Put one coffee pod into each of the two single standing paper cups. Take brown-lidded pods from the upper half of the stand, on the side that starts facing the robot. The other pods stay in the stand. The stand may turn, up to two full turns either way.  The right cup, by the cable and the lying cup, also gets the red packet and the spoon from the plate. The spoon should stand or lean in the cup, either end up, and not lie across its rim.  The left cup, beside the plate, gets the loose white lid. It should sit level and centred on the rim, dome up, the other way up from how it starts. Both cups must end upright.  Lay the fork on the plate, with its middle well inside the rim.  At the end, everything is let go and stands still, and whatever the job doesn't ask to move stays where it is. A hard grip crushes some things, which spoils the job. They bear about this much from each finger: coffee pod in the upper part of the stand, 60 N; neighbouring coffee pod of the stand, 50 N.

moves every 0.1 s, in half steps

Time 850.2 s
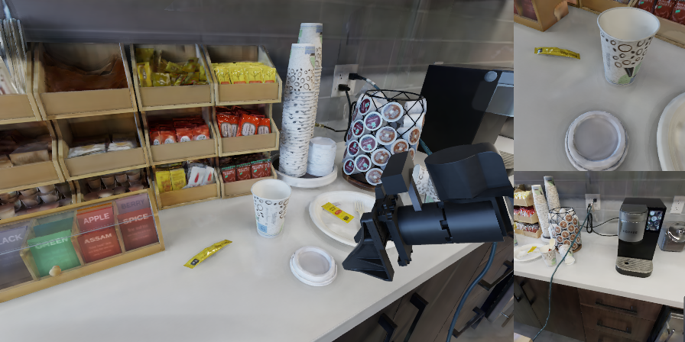C526 R543585332428552546553499585071

R508518488
R506512492
R503506497
hold
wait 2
R485504508505500510488
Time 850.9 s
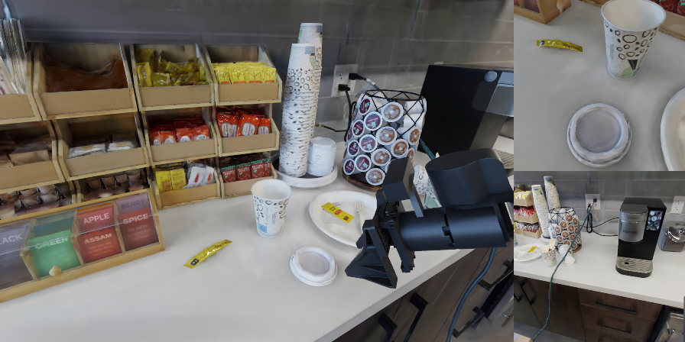C526 R543587330428553545552499585068

R472510518512502520488
R472532518510502519500
R478554513505504510500
R488560508
R492542506
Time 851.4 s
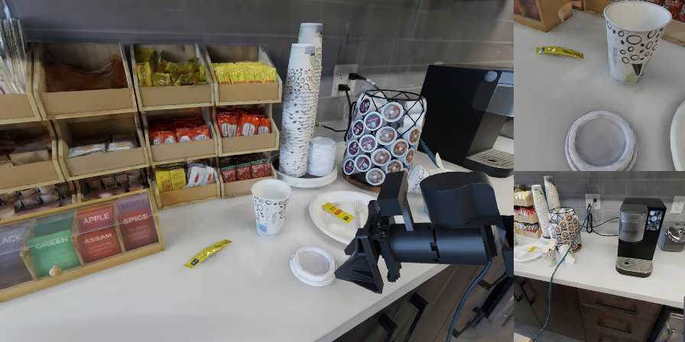C526 R539592332424545547552499586060

R489530509500504503513
R490528512500504500513
R488532511497504497508
R491530511497504497500
R484520516
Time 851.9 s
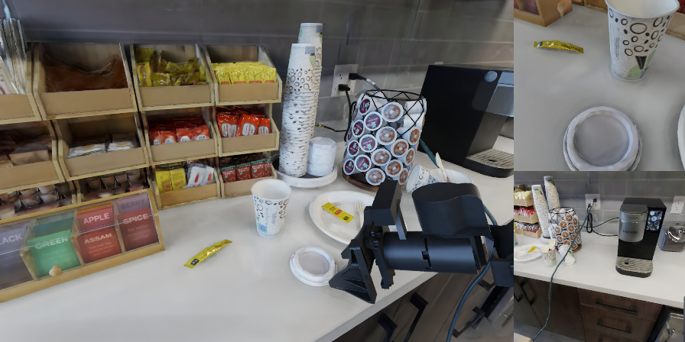C526 R538596333424545547552499586074

R480510517
R476506519
R480506517
R487510512
R492516509
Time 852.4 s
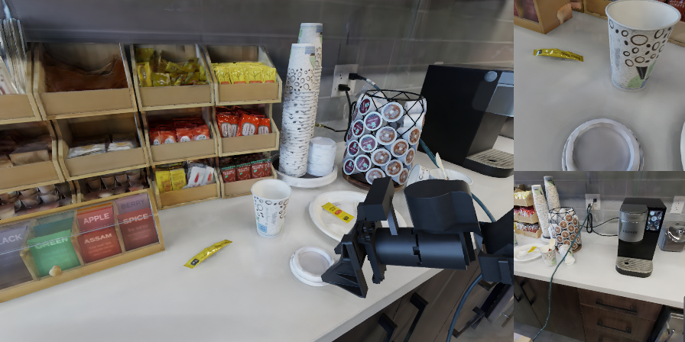C526 R535595334423543547552499586074

R496518507495504496500
R496518507495504496500
R496516507497504497500
R498518506495504496500
R502520504495504496500
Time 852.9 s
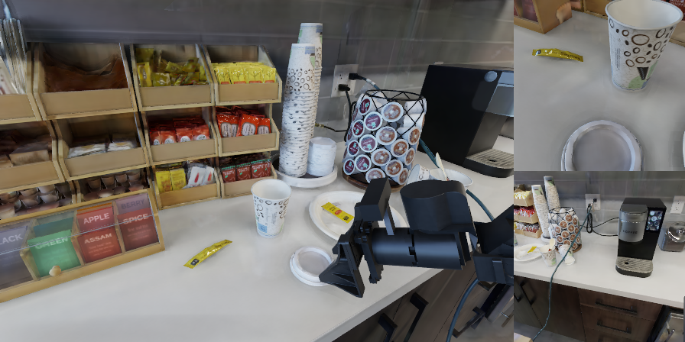C526 R534596335423544547552499586074

R503514503
R503508503
R503504503
hold
hold
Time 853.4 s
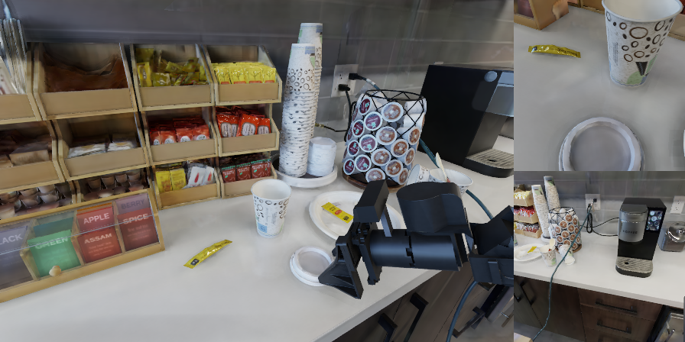C526 R535597335425545548553499585074

hold
R499502504
R496504507
R494504510
R492504509
R491502508
R491500508
